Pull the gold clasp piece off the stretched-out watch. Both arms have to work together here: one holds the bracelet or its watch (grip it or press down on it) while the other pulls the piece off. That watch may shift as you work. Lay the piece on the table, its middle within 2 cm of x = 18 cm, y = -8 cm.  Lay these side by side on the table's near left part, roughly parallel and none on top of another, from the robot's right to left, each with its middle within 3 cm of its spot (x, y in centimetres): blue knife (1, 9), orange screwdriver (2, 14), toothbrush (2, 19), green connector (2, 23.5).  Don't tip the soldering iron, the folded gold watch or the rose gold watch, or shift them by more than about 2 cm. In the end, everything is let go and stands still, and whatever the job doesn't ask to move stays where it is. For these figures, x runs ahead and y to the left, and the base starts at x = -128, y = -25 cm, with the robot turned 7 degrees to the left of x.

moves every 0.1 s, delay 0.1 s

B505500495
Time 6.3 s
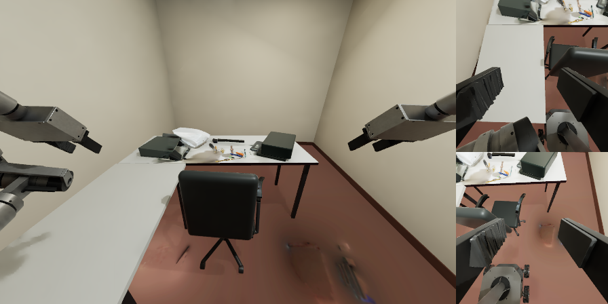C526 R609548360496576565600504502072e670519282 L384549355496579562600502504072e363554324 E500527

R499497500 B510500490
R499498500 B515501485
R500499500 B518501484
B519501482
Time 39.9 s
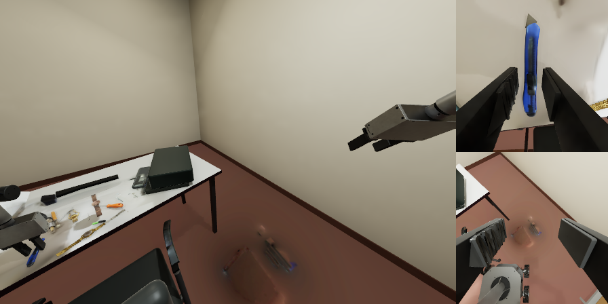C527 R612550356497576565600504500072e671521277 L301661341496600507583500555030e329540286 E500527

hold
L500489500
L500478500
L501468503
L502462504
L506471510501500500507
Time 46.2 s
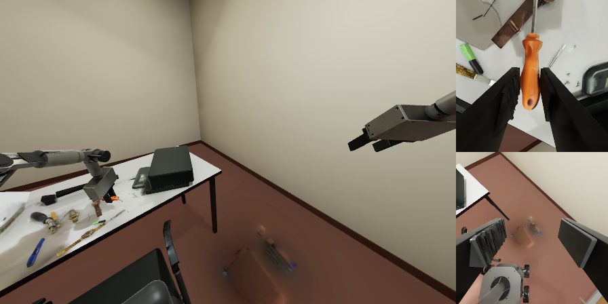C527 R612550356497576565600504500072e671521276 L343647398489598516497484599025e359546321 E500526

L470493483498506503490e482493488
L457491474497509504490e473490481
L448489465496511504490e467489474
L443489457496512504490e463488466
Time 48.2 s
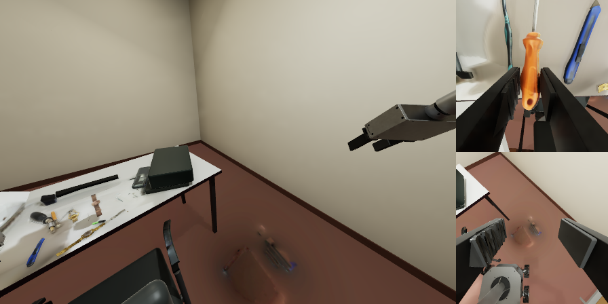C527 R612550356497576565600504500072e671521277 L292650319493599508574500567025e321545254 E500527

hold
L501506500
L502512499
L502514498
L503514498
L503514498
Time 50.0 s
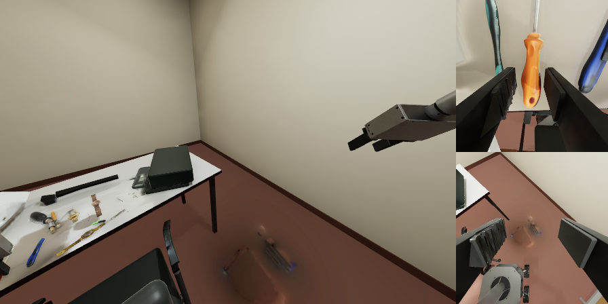C527 R612550356497576565600504500072e671521277 L293660318493600507575501566036e320547257 E500527

L500489500
L500478500
L501469502
L502463503
L505471508501500500483
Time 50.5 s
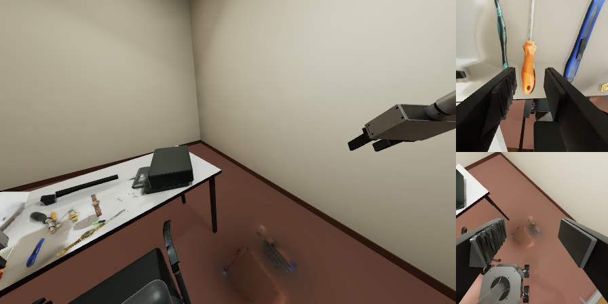C527 R612550356497576565600504500072e671521277 L294648320493600507575500566036e321545254 E500527

L508482512501500500483
L506492507500500500494
L502498503
hold
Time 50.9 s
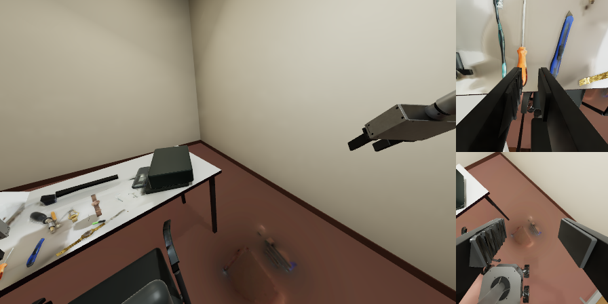C527 R612550356497576565600504500072e671521277 L296643323493599508575500566020e321544253 E500527

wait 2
L501500501e500500501
L504502505500497499500e500499507
L508504510499493498500e501498516
L512505515498490497500e501497524
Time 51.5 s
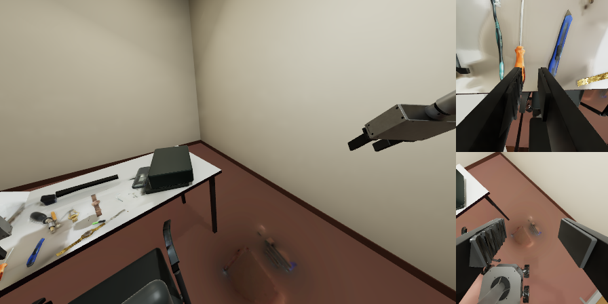C527 R612550356497576565600504500072e671521277 L298644325494600507571499570019e321543257 E500527

L516506520498487497500e503496530
L519507524497485498500e505496536
L521507527497483498500e508496541
L524507530497481498500e511495544
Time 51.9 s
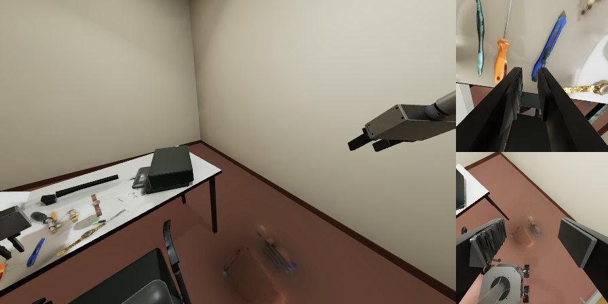C527 R612550356497576565600504500072e671521277 L305647334497600502552500585019e324541271 E500527

L525506531496480499500e515494546
L526505533497479500500e518494547
L527504534498479501500e521494545
L527504531497479502500e524495544
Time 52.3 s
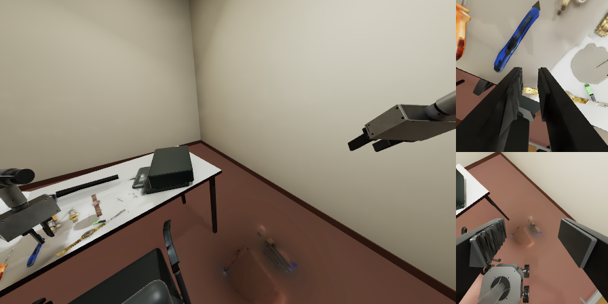C527 R612550356497576565600504500072e671521277 L317649349498600498522503598019e331539290 E500527

L527501533498479503500e527494543
L527498535500480504500e529494539
L527498533501481504500e529495535
L524498530501482504500e529496531
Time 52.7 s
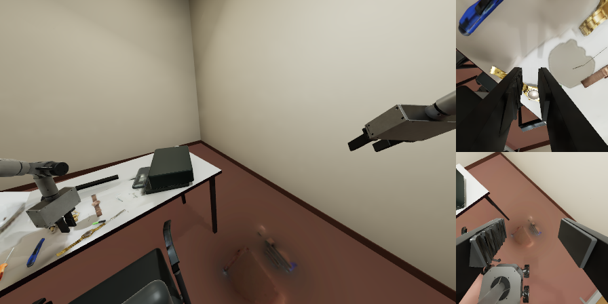C527 R612550356497576565600504500072e671521277 L328650361494600494489505599019e342537306 E500526

L522498527501484503500e528497527
L520498523502487503500e525498521
L517497519502490503500e520498516
L513497514501493502500e515499512
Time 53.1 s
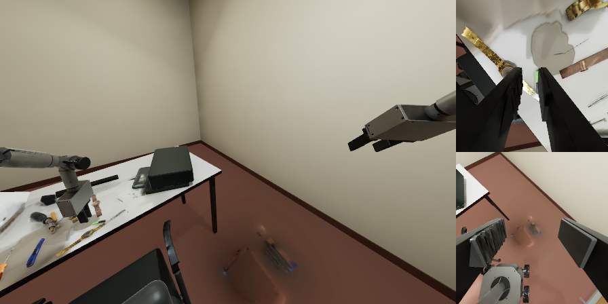C527 R612550356497576565600504500072e671521277 L336649371491599495468502595019e352536315 E500526

L507499509501496501500e509500507
L503500504e504500502
hold
hold
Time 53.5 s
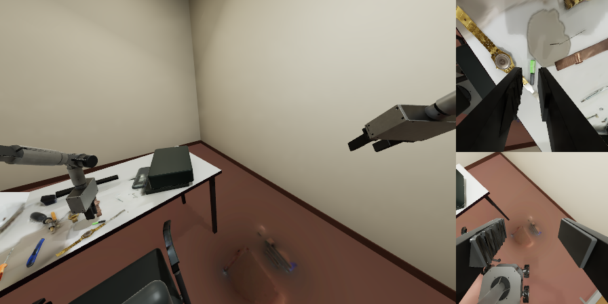C527 R612550356497576565600504500072e671521277 L338648373490599496465500594019e355536318 E500526

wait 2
L500505501
L500511501
L500514501
L500514501
L500514501
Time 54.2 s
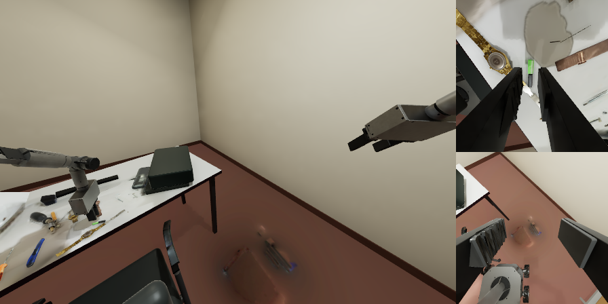C527 R612550356497576565600504500072e671521277 L338653375490599496464500593019e357539319 E500526

L500511501
L500511500
L500513500
L500510499
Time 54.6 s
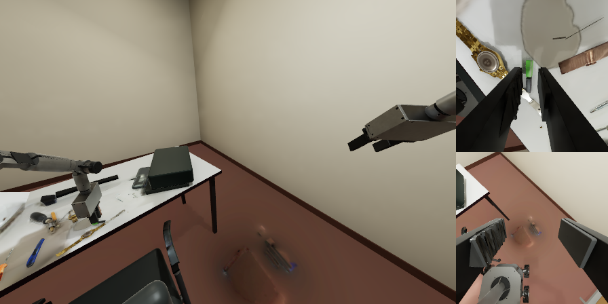C527 R612550356497576565600504500072e671521277 L338658375490599496464500593019e359542321 E500526

L500508499
L500507500
L500506500
L500504500
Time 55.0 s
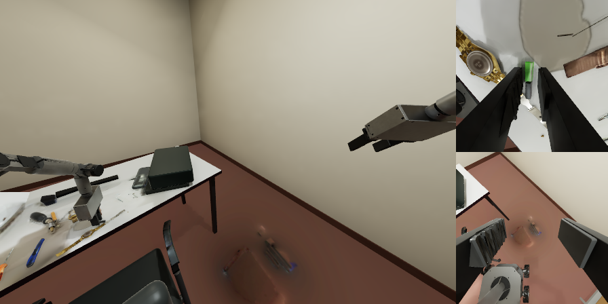C527 R612550356497576565600504500072e671521277 L338661375490599496464500593019e360545322 E500526

L500501500500500500480
L500500500500500500480
L500500500500500500493
L500500500500500500493
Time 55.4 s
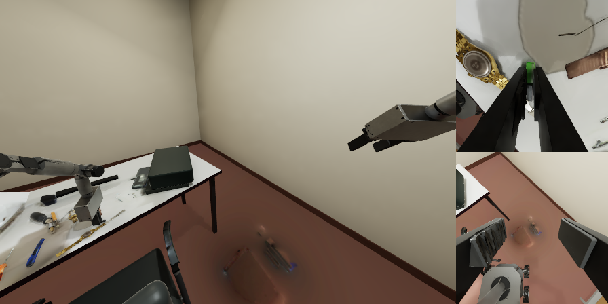C527 R612550356497576565600504500072e671521276 L338662375490599496464500593008e360545322 E500526

L501499500500500500493
L500488500
L500478501
L499468501
L497461499
L499476500
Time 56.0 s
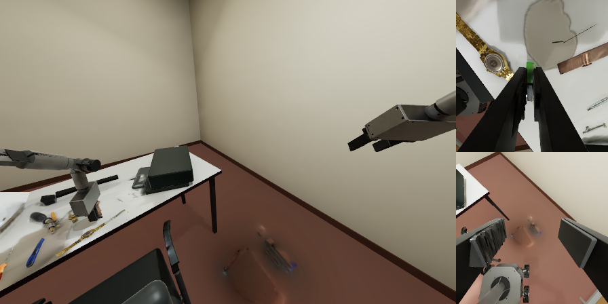C527 R612550356497576565600504500072e671521277 L337650374490599495464501593008e357539319 E500526

L500493501
hold
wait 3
L499499500e500500500
L496498500500502500493e498500499
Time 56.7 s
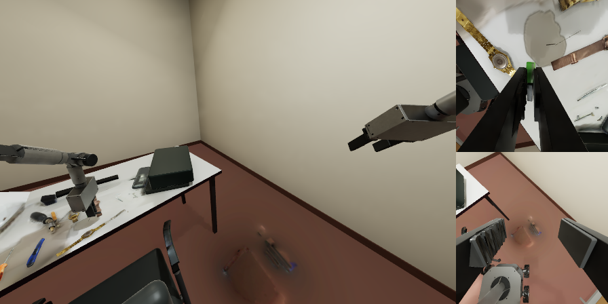C527 R612550356497576565600504500072e671521277 L338647375490599497464500593008e355536317 E500526

L491497499500504500493e496499497
L486496499501505500493e493499494
L482495498501506500493e490499492
L478493496501508500493e488499491
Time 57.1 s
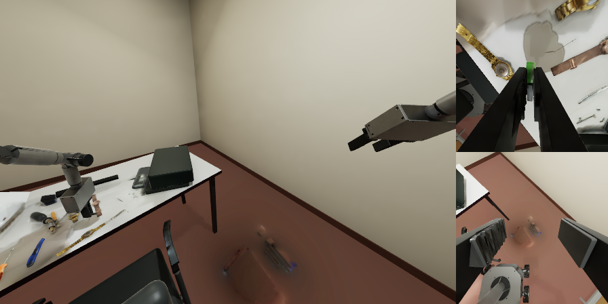C527 R612550356497576565600504500072e671521277 L332647373490599497472500596008e352536315 E500526

L474492496501509500493e487498489
L471492494501510500493e486499488
L468493491502511500493e484499485
L466493489502512500493e483500483
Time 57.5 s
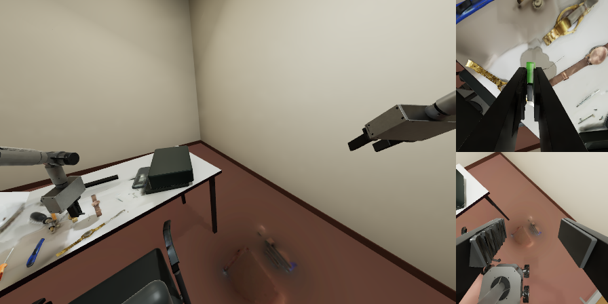C527 R612550356497576565600504500072e671521277 L320643371489599501488498599008e347536310 E500527

L465493487501513500493e483502483
L464494484501513500493e483503482
L463495482501514501493e483503481
L463496479500514501493e483504480
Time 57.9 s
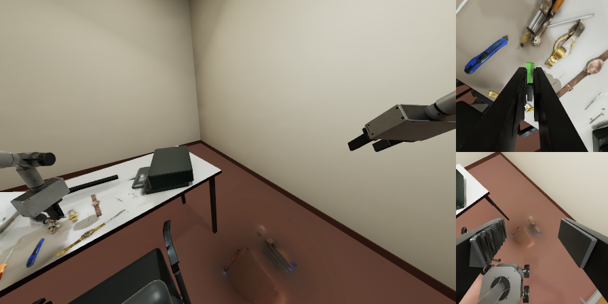C527 R612550356497576565600504500072e671521277 L304641364490599504510497599008e339537303 E500527

L464498477500514500493e484506480
L464500475500514500493e484506478
L465502471500514501493e484505477
L467503469500514501493e484505476
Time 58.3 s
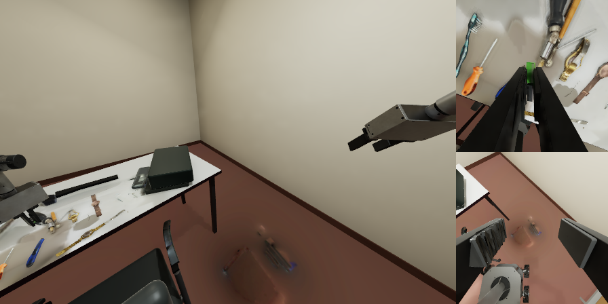C527 R612550356497576565600504500072e671521277 L290640354490599507532496595008e333539294 E500527

L469504468500514501493e485506477
L472506468499513501493e486508477
L476507470499513500493e488510478
L480508472500513499493e490510480
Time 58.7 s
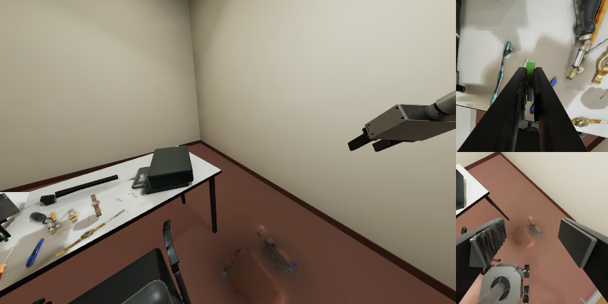C527 R612550356497576565600504500072e671521277 L277643340490599507552499585008e327542285 E500527

L481509470500512500493e491509480
L483509470499511500493e492508481
L485509471499510500493e494509484
L488509476500509500493e495508485
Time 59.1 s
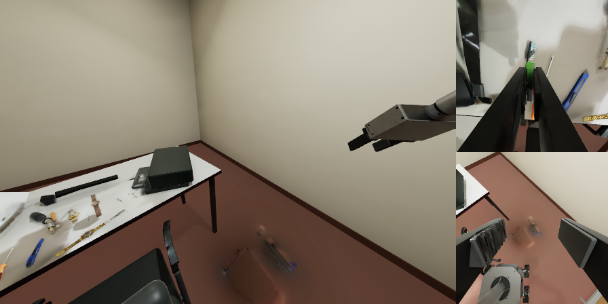C527 R612550356497576565600504500072e671521277 L269646328492599508567500575008e324546277 E500527

L490509477499508500493e496508487
L492508480499507499493e497507490
L495506485500505499493e498506492
L497505490500503500493e498503493
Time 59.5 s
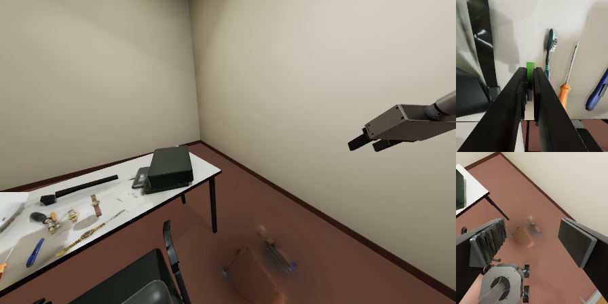C527 R612550356497576565600504500072e671521277 L266650320493599508574500567008e322548273 E500527

L498503494e499502496
L499501497e500501498
hold
hold
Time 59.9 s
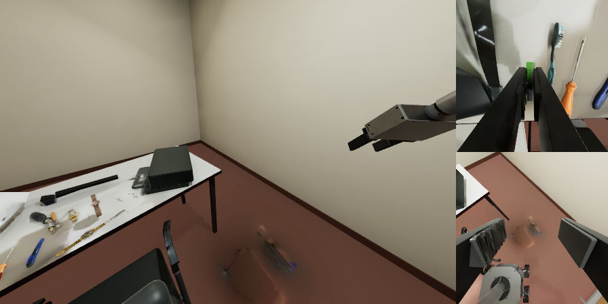C527 R612550356497576565600504500072e671521277 L266650319493599508575500566008e322550272 E500527

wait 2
L500506499
L500512498
L501514498500501500493
L501514499
L501514499
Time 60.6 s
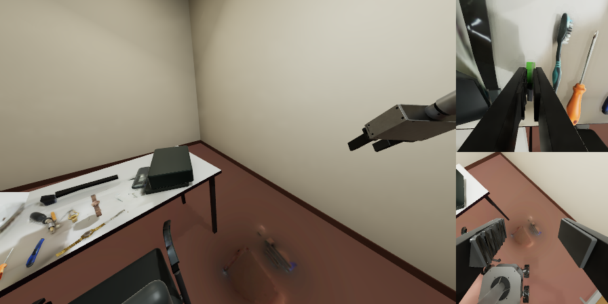C527 R612550356497576565600504500072e671521277 L266656317493599507576501565008e322552272 E500527

L501512500
L501511500
L500507500
L500504500
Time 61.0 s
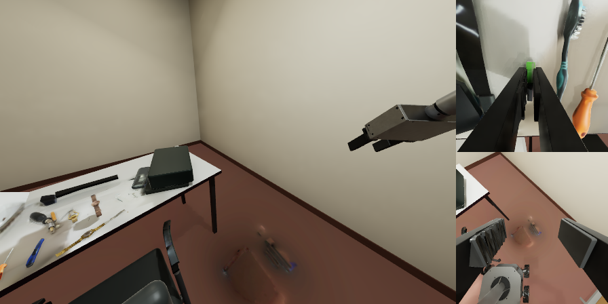C527 R612550356497576565600504500072e671521277 L266660317493599507576500565008e322554273 E500526

L500502500500500500514
L500501500500500500511
hold
hold
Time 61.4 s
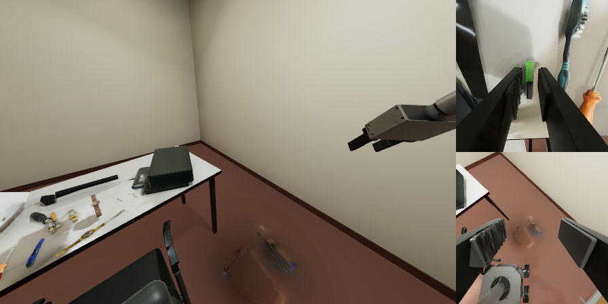C527 R612550356497576565600504500072e671521277 L266661317493599507576500565019e322554273 E500526

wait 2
L500489500
L500478500
L501468499
L502462500
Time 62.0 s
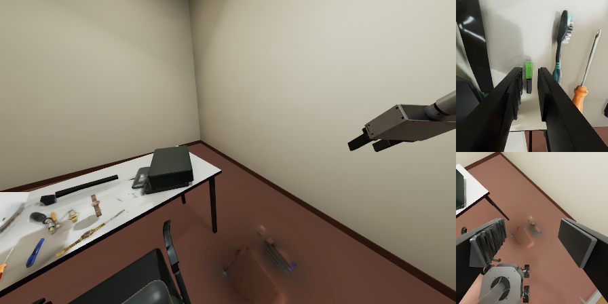C527 R612550356497576565600504500072e671521277 L266652318493599508576500565019e322550271 E500527

L507471501500501500512
L512482503500501500512
L508492502
L502498499
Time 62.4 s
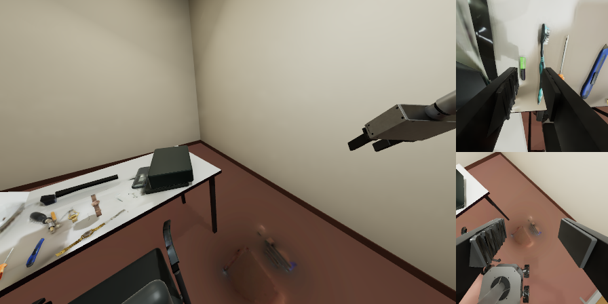C527 R612550356497576565600504500072e671521277 L271644320494599509577499564031e322544266 E500527

hold
hold
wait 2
L501500500500499500500e500500500
L504500501500497499500e500500500
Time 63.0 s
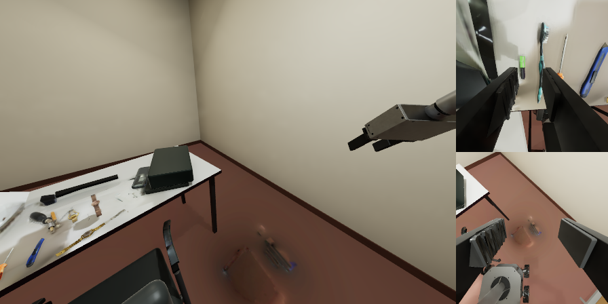C527 R612550356497576565600504500072e671521277 L271644319494599508576499565031e322544266 E500527

L507501501499496498500e500502499
L511501502499494498500e499503498
L515501504500492497500e499503496
L517500503499491496500e499504496
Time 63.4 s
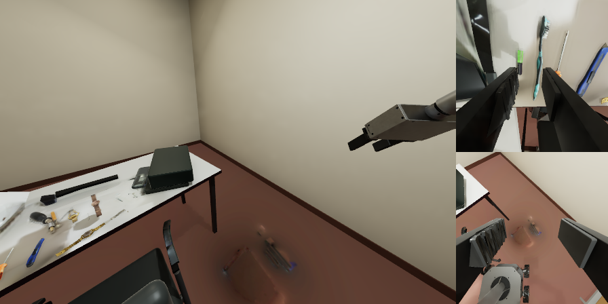C527 R612550356497576565600504500072e671521277 L274644319496600506570499572031e321545265 E500527

L519500504499489496500e499505496
L520499506499488497500e499505495
L520498505498487497500e499506495
L520497506499487498500e499507495
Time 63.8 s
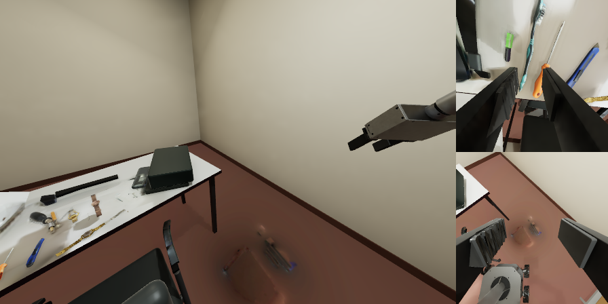C527 R612550356497576565600504500072e671521277 L283644320500600502555498584031e321547263 E500527

L520496507499486498500e499507494
L519495506499486499500e499508495
L517494507499486500500e499509495
L516493506499485500500e500509496
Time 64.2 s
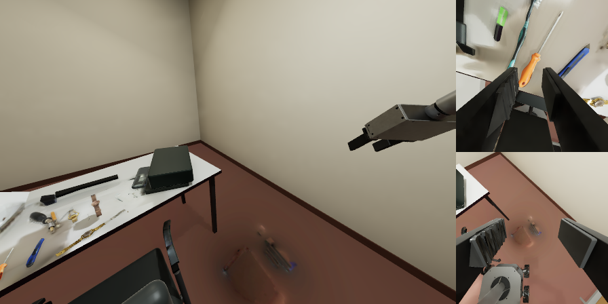C527 R612550356497576565600504500072e671521277 L291642322501600500535499594031e321550261 E500527

L514492508500485501500e500509496
L512491507500486501500e500509496
L511491507501486501500e500509497
L509491507501487502500e500508496
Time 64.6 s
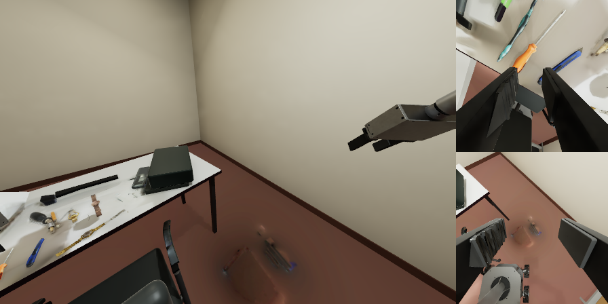C527 R612550356497576565600504500072e671521277 L296639325499600500513500599031e321554259 E500527

L507492506501488503500e500508497
L506492506502489502500e500507497
L505493505502491502500e500506498
L503494504501492502500e500505499
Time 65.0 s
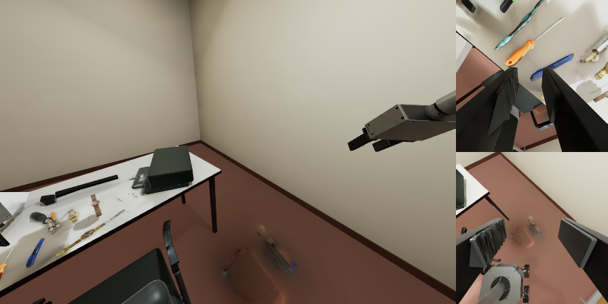C527 R612550356497576565600504500072e671521277 L298636327496600501498499600031e321557258 E500527

L502495503501494501500e500504500
L502497502501497501500e500502499
Le500500500
hold
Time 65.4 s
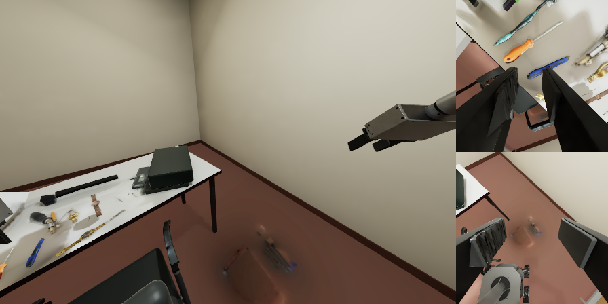C527 R612550356497576565600504500072e671521277 L299634328494600502491498600031e321558258 E500527

hold
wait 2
L500500500500499499500e500500501
L502502500500496499500e500503501
L504505500500493500500e501506500
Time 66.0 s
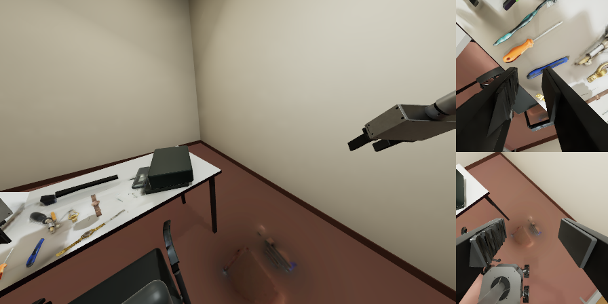C527 R612550356497576565600504500072e671521277 L299634328495600502488497599031e321559258 E500527

L507507499500490499500e501509501
L510509500499486498500e501512501
L513511501499484498500e502515503
L515512503500483499500e503517502
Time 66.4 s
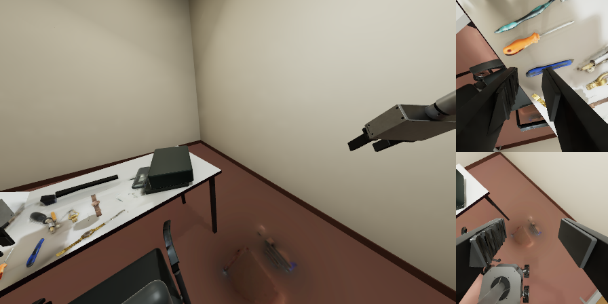C527 R612550356497576565600504500072e671521277 L303638328496600500468499595031e322564259 E500527

L518512504500482499500e503518503
L520512505500481498500e504519505
L521512507500481498500e505519506
L522512508500481499500e506519507
